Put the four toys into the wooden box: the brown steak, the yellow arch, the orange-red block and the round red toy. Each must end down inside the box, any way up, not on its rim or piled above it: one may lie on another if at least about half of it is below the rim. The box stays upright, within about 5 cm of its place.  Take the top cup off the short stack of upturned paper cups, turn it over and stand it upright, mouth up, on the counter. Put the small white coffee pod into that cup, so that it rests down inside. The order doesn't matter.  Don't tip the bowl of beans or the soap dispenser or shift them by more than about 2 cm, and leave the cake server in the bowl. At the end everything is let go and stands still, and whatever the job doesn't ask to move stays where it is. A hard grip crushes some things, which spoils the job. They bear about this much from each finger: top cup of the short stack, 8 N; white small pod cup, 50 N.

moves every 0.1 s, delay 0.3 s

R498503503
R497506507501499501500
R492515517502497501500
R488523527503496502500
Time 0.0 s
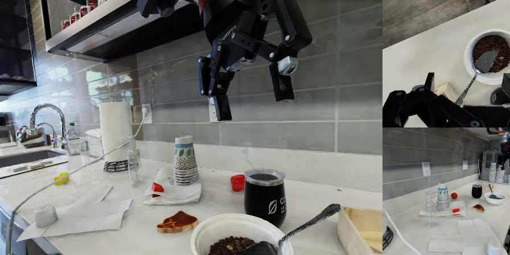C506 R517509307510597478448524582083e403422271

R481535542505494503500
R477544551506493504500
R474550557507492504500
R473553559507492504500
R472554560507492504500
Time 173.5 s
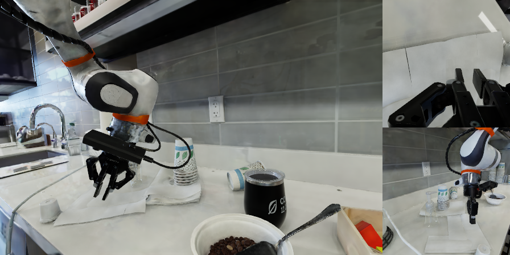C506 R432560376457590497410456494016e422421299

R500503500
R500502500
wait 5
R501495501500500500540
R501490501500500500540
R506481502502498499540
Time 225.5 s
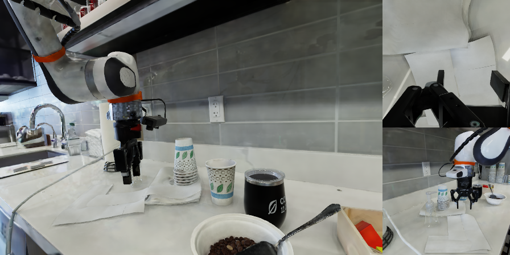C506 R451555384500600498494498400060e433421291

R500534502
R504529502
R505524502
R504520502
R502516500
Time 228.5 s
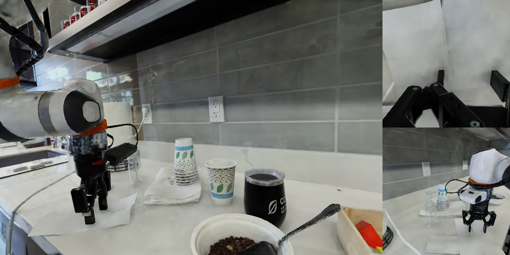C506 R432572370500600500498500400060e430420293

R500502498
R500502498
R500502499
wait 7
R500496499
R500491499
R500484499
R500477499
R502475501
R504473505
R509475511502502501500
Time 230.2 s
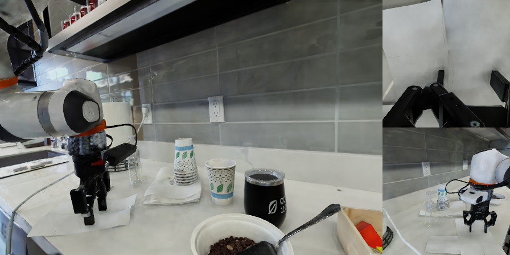C506 R432572369501600499499499400060e430420292

R515478515503502501500
R520483518
R524487519
R521494518
R517500516
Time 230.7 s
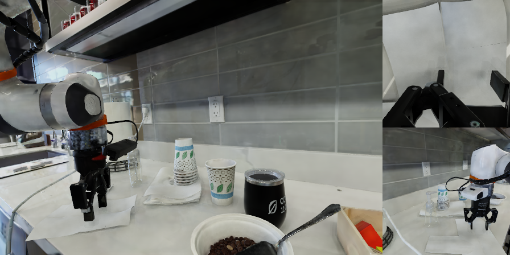C506 R433569368500600498498498400060e432420288

R511505515
R507508516
R504508517
R503506517
R503502517
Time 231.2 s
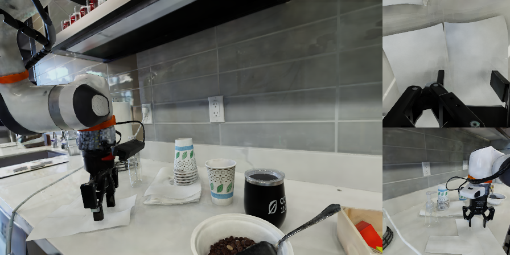C506 R438569369500600498498498400060e432420290

R503501516
R503501516
R503501516
R503501516
R503501516
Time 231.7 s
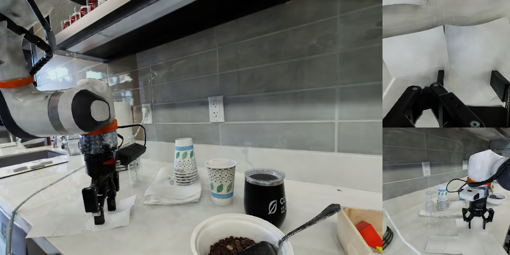C506 R438572369499600498498498400060e431421294

R503501516
R503501516
R503501516
R503501516
R503501516
R503501516
R503501516
R503501516
R503501516
R502501515
R501501513
R498500510
R495500506
R492500502
R489500499
R486500496
R484500493
R483500492
R483500491
R485501491
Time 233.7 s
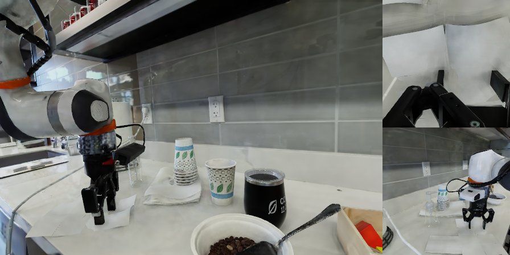C506 R438572369501600498498498400060e431421294

R487501492
R489501493
R490501493
R490501493
R490500493
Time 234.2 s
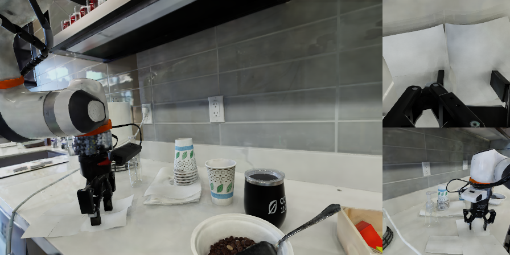C506 R436572369501600500499500400060e431420292

R490500493
R490500493
R491501493
R491501494
R491501494
R491500494
R491500494
R491500494
R491500494
R491500494
R491500494
R492500494
R491500493
R491500492
R490499491
R490499490
R490497490
R491496490
R492492491
R493489493
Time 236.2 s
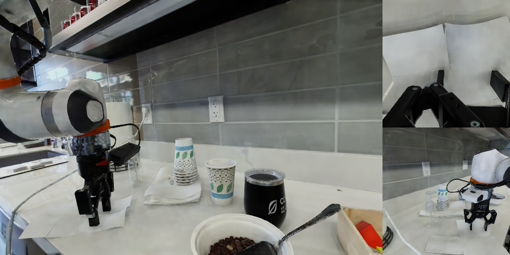C506 R435572368501600500499500400060e431420292

R495484494
R496478496
R499462499
R501446503
R505429508503502501524
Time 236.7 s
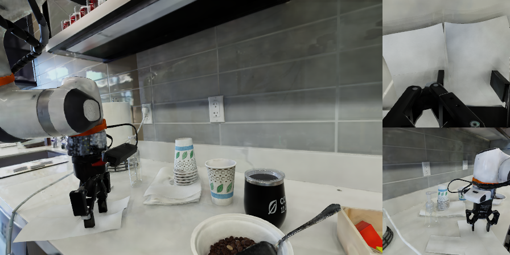C506 R434571365501600499499499400060e432420288

R509418511504502501524
R514413511504502501521
R517412510504502501512
R518421508504502501500
R518430507504501501500
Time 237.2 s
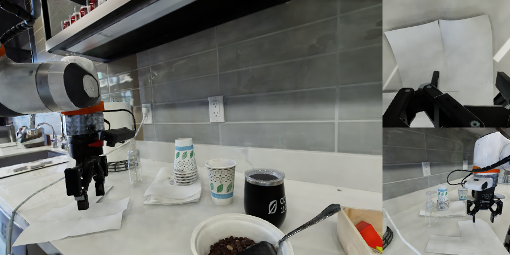C506 R434557364501600496500496400076e437422272

R514446505503501501500
R511459504
R508471503
R505479503
R504482503
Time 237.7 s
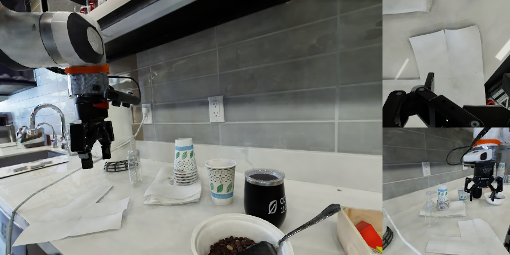C506 R439536366501600499497499400084e441427256

R504483503
R504483503
R504483503
R503485503
R500489501
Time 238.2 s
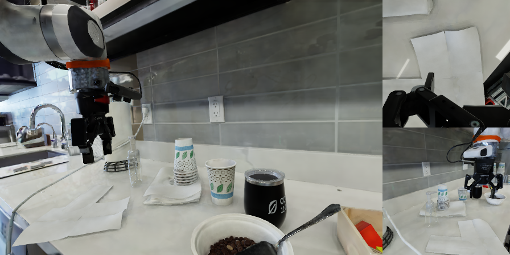C506 R439534367501600499497499400084e441428254

R498494500
R497499499
R498501499
R499503500
R499503500
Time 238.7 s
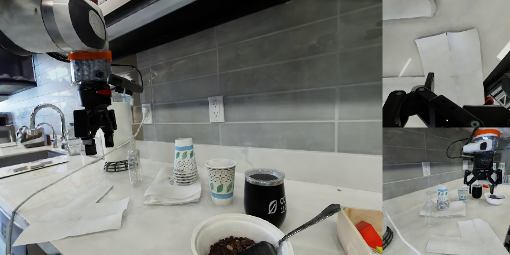C506 R441529367500600500497500400084e441429253

R500503500
R500503500
R500503500
R500503500
R500502500
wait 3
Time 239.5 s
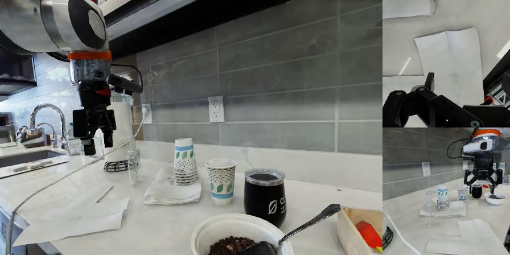C506 R440529367500600500497500400084e441429252

hold
hold
hold
hold
hold
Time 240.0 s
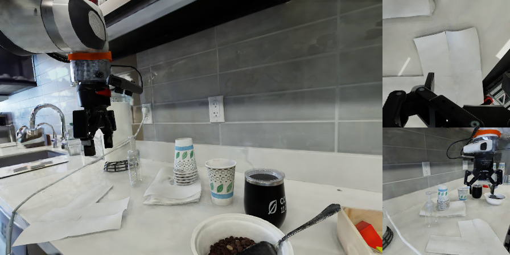C506 R440530367500600499497499400084e441429253

hold
hold
hold
hold
hold
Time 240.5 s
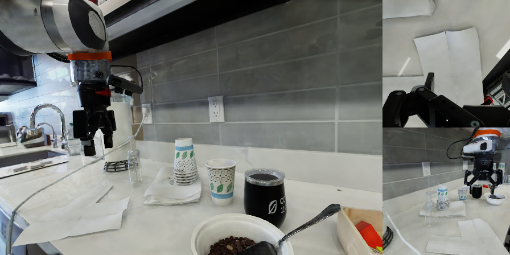C506 R440530367500600499497499400084e441429253

hold
hold
hold
hold
hold
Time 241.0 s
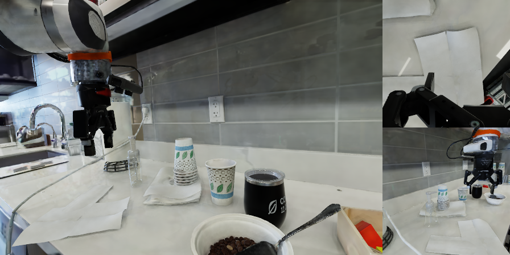C506 R440530367500600500497500400084e441429253

done
